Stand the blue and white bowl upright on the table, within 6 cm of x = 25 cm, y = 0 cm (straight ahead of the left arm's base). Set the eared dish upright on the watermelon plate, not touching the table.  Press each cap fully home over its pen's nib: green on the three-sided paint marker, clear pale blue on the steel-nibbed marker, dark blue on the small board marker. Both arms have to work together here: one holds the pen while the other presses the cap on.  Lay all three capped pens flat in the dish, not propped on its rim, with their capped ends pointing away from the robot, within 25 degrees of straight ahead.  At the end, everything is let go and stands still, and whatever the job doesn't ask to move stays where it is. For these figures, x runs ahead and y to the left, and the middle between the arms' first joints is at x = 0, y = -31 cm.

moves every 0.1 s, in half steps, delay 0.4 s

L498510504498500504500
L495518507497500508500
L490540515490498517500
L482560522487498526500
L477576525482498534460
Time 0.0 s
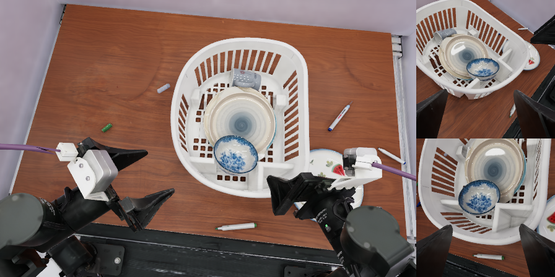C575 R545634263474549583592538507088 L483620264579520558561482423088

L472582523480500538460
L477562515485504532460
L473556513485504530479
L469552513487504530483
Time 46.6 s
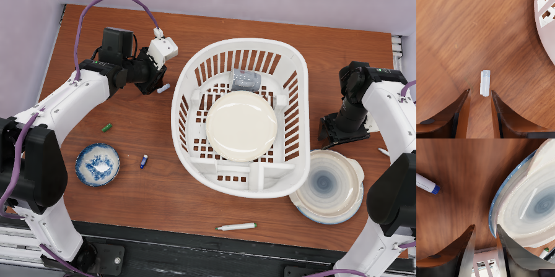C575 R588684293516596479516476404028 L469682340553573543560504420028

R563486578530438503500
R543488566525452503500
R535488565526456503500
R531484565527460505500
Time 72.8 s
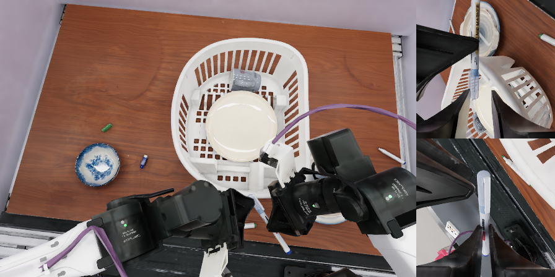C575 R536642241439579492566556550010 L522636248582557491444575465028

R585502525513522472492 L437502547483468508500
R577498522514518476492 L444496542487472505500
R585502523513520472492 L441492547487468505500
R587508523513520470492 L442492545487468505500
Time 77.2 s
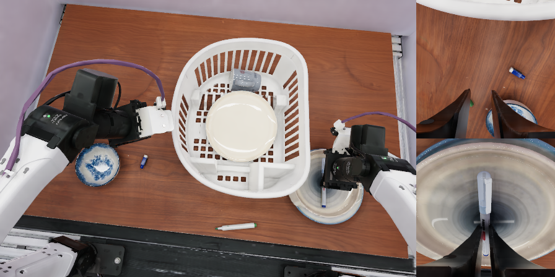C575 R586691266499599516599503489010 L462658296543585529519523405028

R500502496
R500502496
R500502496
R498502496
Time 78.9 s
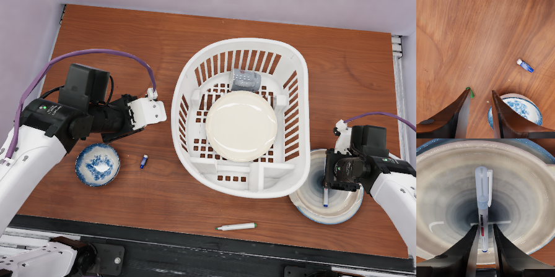C575 R587686266504598521599498488020 L454663299536589529529519406028

R485436451502470484507 L473524525492478505500
R474432448504462483500 L467528528492476505500
R468430449504458483500 L463532528490474505500
R474440463504464485500 L468524524494478505500
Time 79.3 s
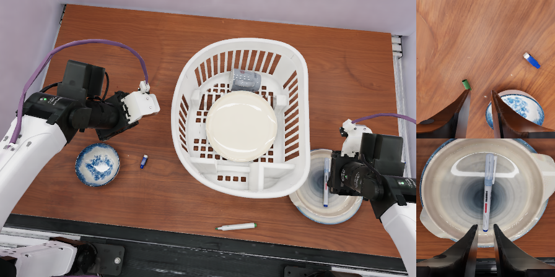C575 R584673262506594532600493500027 L448668301530592527539514409028

R466442463505460487500 L467528526494476505500
R460448462503458490500 L463532526494474505500
R443454458501450490500 L455538531493470507500
R437456459501446492500 L449544532491466507500
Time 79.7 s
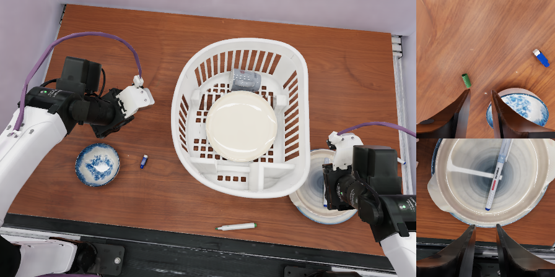C575 R579666256506594533598488517028 L443672303526594524547510412028

R437464461499448494500 L453540531493468507500
R440472462497448494500 L459534529495472507500
R438478465496448496500 L471524525499478506500
R436484467496448496500 L478518522500482504500
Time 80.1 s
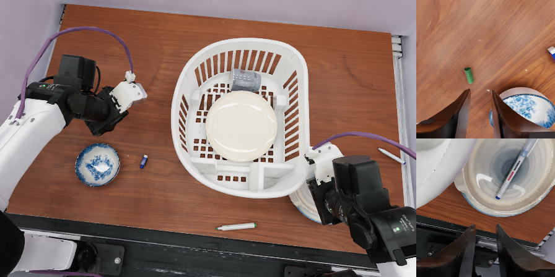C575 R570662250501595533590485540028 L436677304520596522556507418028

R432492469496448498500 L488510517502488504500
R428498470494448499500 L494506517502490502500
R426504470494448499500 L498504514502494502500
R422508470492448499500 L498504514502494502500
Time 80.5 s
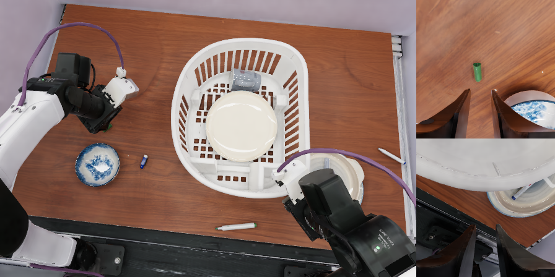C575 R558661243495596527573485567028 L431682306515597520565506424028

R418514471492448501500 L498504514
R415518475492448503500 L499506512
R411526482495446507500 L499504512
R408532486495446509500 L499502506
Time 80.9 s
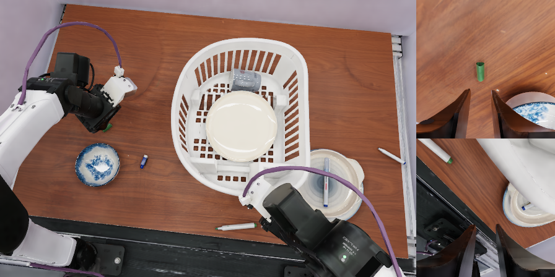C575 R548664237495598519552486584028 L430682307514597520566506425028

R409540498497446510500 L500500504
R416544505499450512500
R429538512499458512500
R441532514502464514500
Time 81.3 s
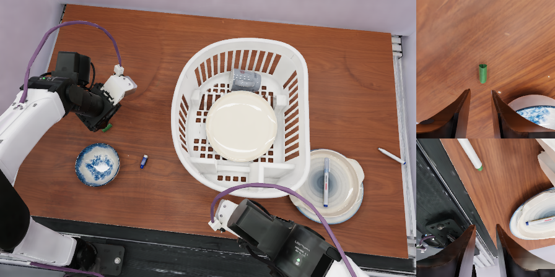C575 R538670233495599512528490596028 L430682308513597521567507426028

R453528515501468512500
R461524514501472512500
R469524509499476510500
R474520505499480508500
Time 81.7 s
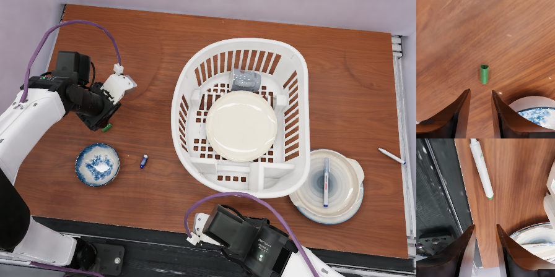C575 R529677235493599509510491599028 L430682308513597522568507427028

R480514502499484506500
R484512504499486506500
R484512504499486506500
R485512506499486508500
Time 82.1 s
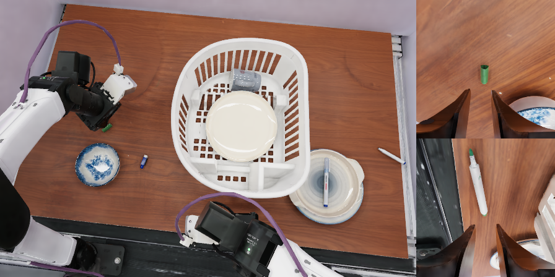C575 R526680237490599509502491600028 L430682308513597522568507427028

R485514506499486506500
R488510503499490506500
R492506501499492506500
R494502499497494506500
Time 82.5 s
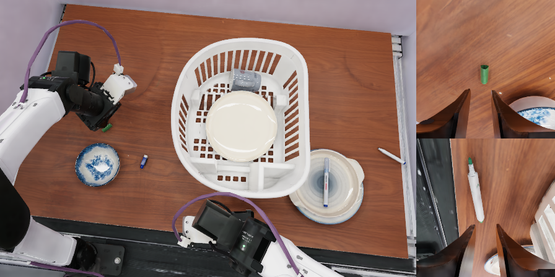C575 R524682238490599509497490599028 L430682308513597522568507427028

R496500498497496506500
R498500496497496506500
R498500496497496506500
R498498496499496506500
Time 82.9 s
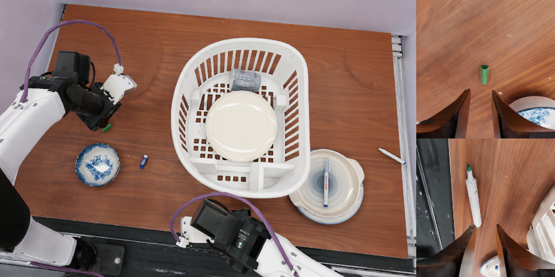C575 R523684238490599509494490599028 L430682308513597522568507427028

R496496498
R496492502
R496492502
R498492502
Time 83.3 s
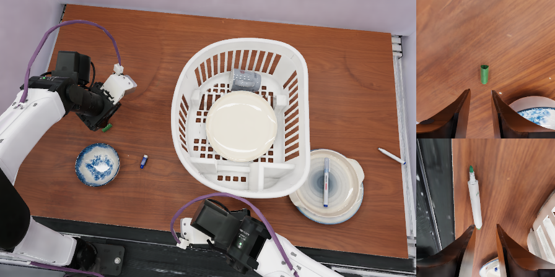C575 R523685237489599507492492599028 L430682308513597522568507427028

R500494502
hold
hold
hold
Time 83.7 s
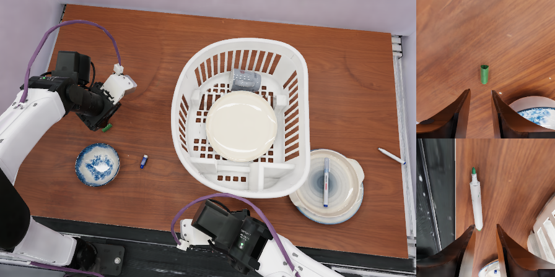C575 R522684238486599508492491599028 L430682308513597522568507427028

hold
R499520492495500490500 L498518498494502501500
R498534486492500485500 L498532498490504499500
R498546482490500481500 L496544496488506499500
R496544484490500483500 L495542494488506499500
R491534489493500487500 L498534496490506499500
R487524495495500490500 L498526498492506499500
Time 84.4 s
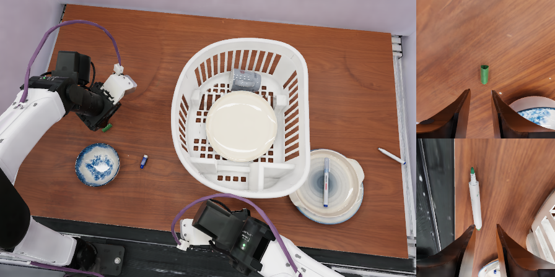C575 R523686237489599506492493599028 L430684308513597519567506426028

R486522498497500492500 L498524500494506499500
R482520500497500492500 L498522498494504499500
R480516502 L498520498494504499500
R480516502497500494500 L498520500494504499500
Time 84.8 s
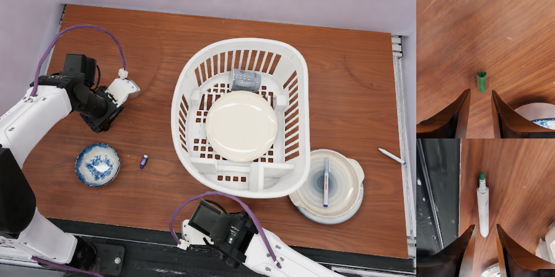C575 R525691235497600502491498600028 L430690308513598514566502425028

R482516502497500494500 L498520500494504499500
R482512502 L500516498
R484506502 L500510496
R486506500 L500506496
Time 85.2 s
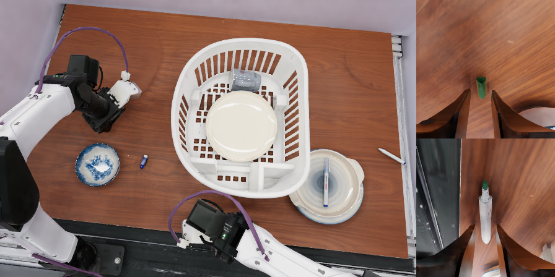C575 R525694235500600500491500600028 L429692308512599512565501424028

R486506500 L500504498
R486506500 L500504498
R486506500
R486506500 L500504498
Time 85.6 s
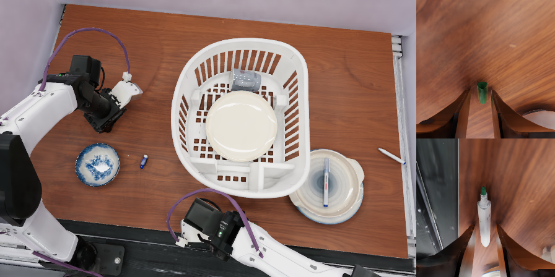C575 R524695235501600499491501600028 L429693308512599510564500424028

R490506499 L500502496
R492506499
R492506499
R492506499
R492506499
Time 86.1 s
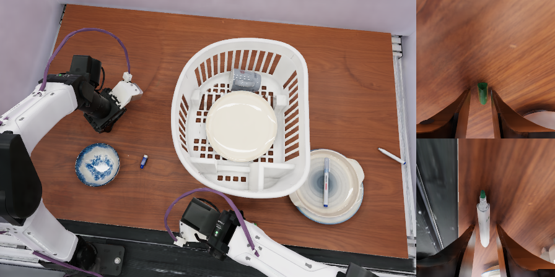C575 R523695236503600499491501600028 L429694308512599510564500423028

R492506499
R492502499 L500504498
R492500499 L500506498
R492500499 L500506498
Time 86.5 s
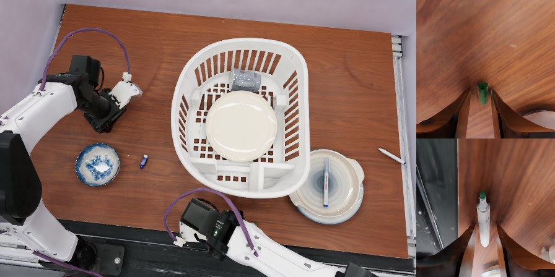C575 R523695236503600499491501600028 L429694308513599510564499423028

R492500499 L500506498
R492500499 L500506498
R492500499 L500504498
R494500499500498502472 L500506498500500500472
R496500500500500502472 L500506498500500500472
R500500498500500500482 L500504498500500500482
R504500498498500498490 L500506498500500500490
R504500498498500498490 L500504498500500500490
R504500498498500500490 L500504498500500500490
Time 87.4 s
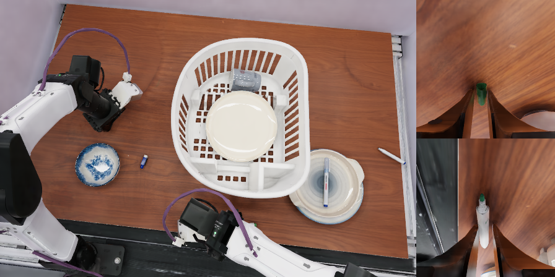C575 R522695236502600500491500600012 L429694308513599510564499423011

R502492498500500502490 L500504498
R502486498503500506490 L500504498
R501468494501502510490 L500498498
R499450492502506516490 L500490498504500500490
R498428484500514520490 L504472500510502499490
R503414475496522521490 L508454503516506498490
R508412467486532518490 L521432506526514497490
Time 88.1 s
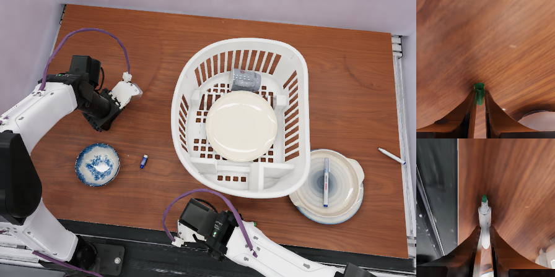C575 R522694236501600500491501600012 L429694308513599510564499423012

R510414463477538513490 L534410514534520496490
R508416467471544511490 L551396525544528493490
R509416471469546511490 L568392531546536493490
R516418476469548511490 L579400524546542493490
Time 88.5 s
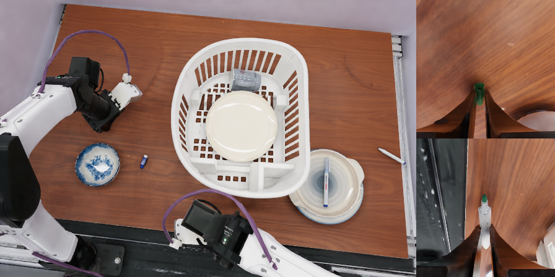C575 R520685233489599499497501600012 L429693307514598511563500422012

R516418476469548511490 L580406515544542493490
R514418480467546512490 L579406507544542493490
R510420485467546512490 L581402505546542493490
R511422489467546514490 L583398501547544493490
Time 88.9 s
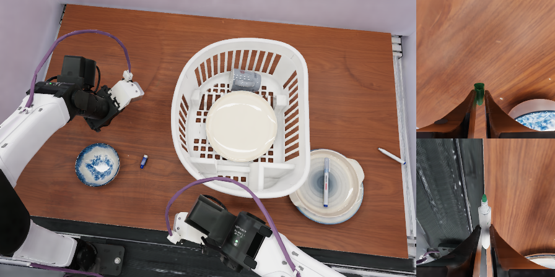C575 R519674229481597488519516597012 L437680309520594528550515415012

R511424491467544514490 L584400495547544491490
R511424495468544516490 L585402487547544491490
R508424497468544516490 L585404483547542491490
R506426501468542516490 L586408477545542491490
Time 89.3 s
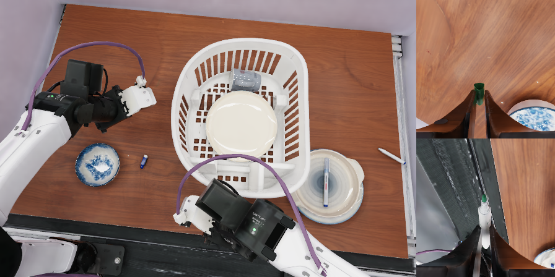C575 R519665229471594479538531587012 L448669308529587539533529410012

R506426501468540518490 L586410475545542489490
R506440497475530515490 L565426483535530490490
R504442500475530515490 L562430479535530490490
R504442500473530515490 L565428473537532490490
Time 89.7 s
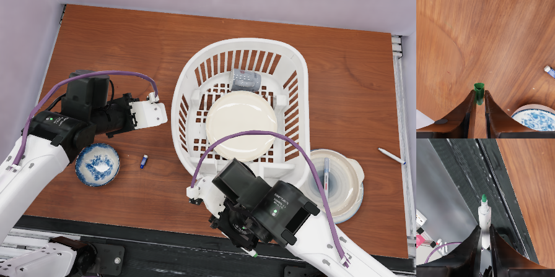C575 R519657231462589474552544573012 L458660304539580546518543411012

R504446502479526512490 L556438476533528490490
R505444508477528515490 L563430467535532488490
R503444508473530515490 L565426467539532488490
R505450506477526513490 L557438470533526490490
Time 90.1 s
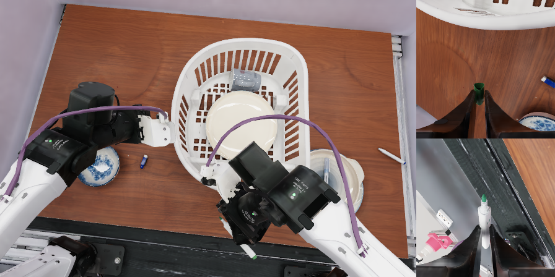C575 R519650233451582470560557557012 L467653299550572549504555416012

R505452508477526513490 L564438461535530488490
R503456506475522511490 L564434461537532486490
R502462502479518510490 L553444468531526489490
R502466504483516508490 L558440459533530486490
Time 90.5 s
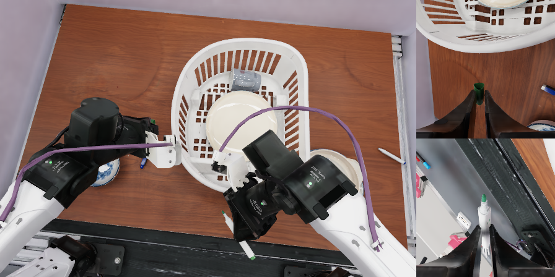C575 R519645236442576470563565543012 L475648293559564549493564424012

R502474500485512506490 L563436455537530486490
R504476498489510505490 L554446460533526486490
R504482500490508505490 L559444453535528486490
R506486497494506503490 L558442455537528486490
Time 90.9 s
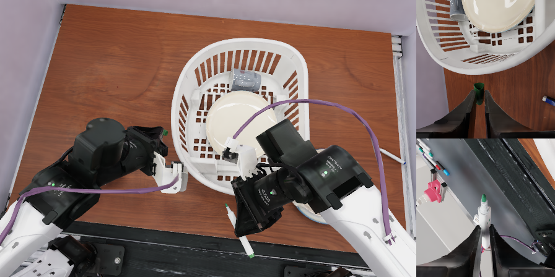C575 R518642237437572469564570533012 L481645288566558547486571431012

R506486495494504503490 L552448462533524486490
R506488495 L556450456535526486490
R506488495 L556448456536524484490
R504490498 L548452461533522486490
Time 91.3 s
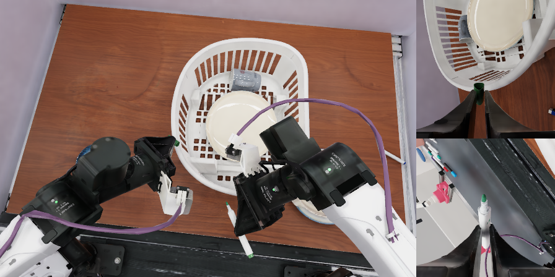C575 R518640237436570469564571529012 L490643278576551540477579444012

R504490498 L551452454534522484490
R502492498 L550450458536520484490
R500494498 L548454457534518484490
L546456461532516484490
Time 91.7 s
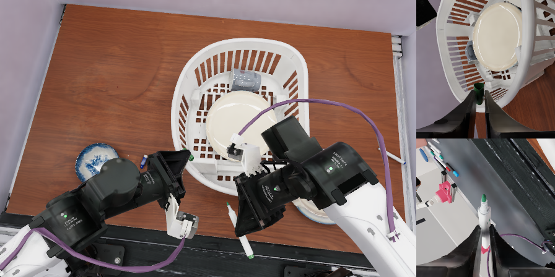C575 R519639237435569468564572526012 L498642270583546533470585456012

L537454474528512483490
L534456476526510483490
L530462481523508485490
L523464489519502488490
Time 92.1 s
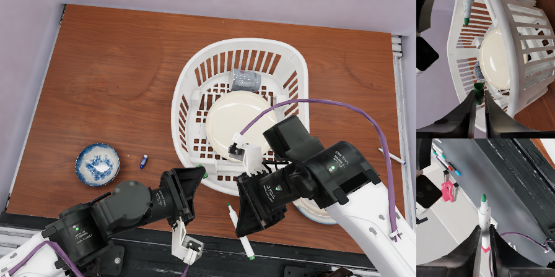C575 R519639237435569468564573525012 L505642262587541526467589470012

L519466492515502488490
L515466494515500488490
L517468490513500489490
L517472488513502489490
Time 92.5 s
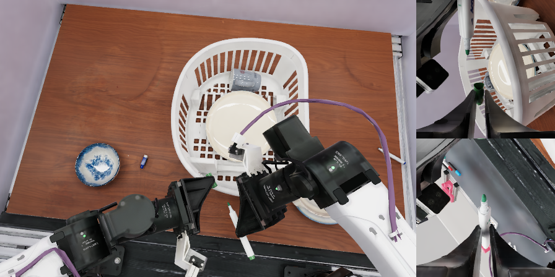C575 R519639237435568468564573525012 L509641258590538523467592478012

L515472492513500489490
L513472495511500489490
L513470495511500489490
L512468497511498489490
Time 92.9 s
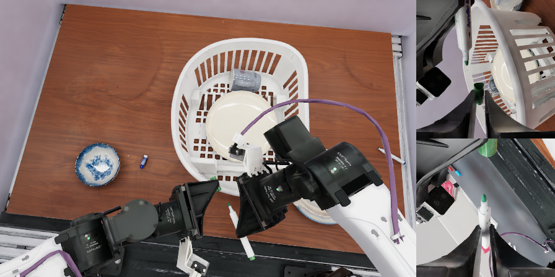C575 R519638236434568468564573526012 L511641256591536521467593483012

L508468499509498489490
L506470501507496489490
L504470502507496489490
L504470502507496489490
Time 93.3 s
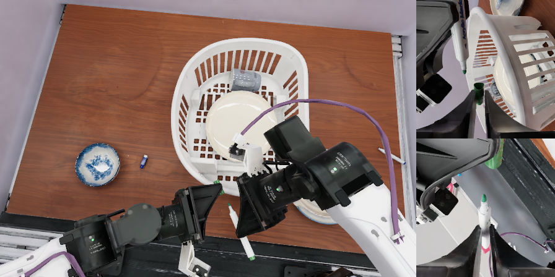C575 R519638236434568468564573526012 L512641255591536520467593485012

L504474502505496491490
L502478502503496494490
L500484502
L500488502
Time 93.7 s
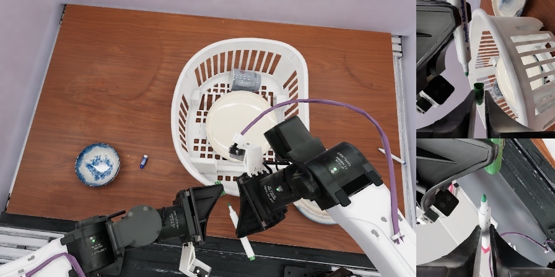C575 R519638236434568468564573526012 L512640255592533521469594487012

L500490500
L500490500
L500492500
L502494500
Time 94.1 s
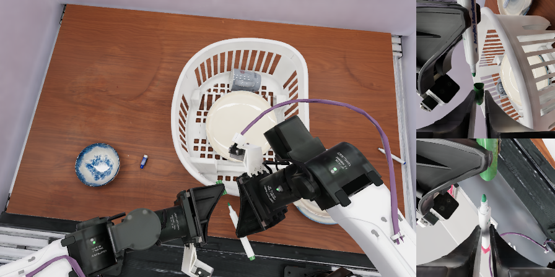C575 R519638236434568468563573526012 L512639255592532523470595488012

hold
hold
hold
hold
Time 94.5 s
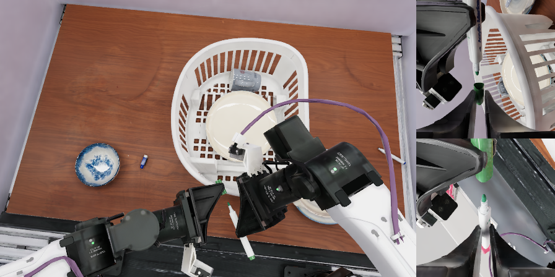C575 R519638237434568468563573526012 L512638255592531524471595488012

L502500498496502498490
L502502496494502499490
L505504489
L506504485
L506504483
L508504483
L507504487
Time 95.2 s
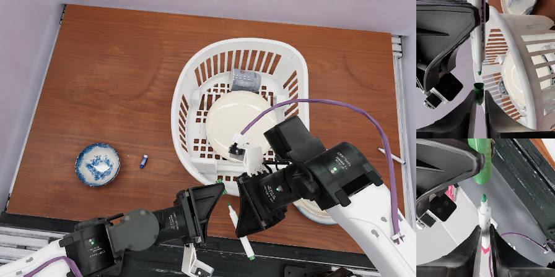C575 R519638237434568468563573526012 L512637255592531524472595487012

L505504491
L502502498
L500502504
L500502504
